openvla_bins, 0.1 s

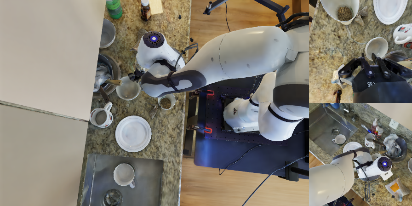R -69 -118 923, -19 25 95, -89 36 -28, 34. Camera 1181, 0 -16 -99

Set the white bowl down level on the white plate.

127 129 134 128 128 128 100
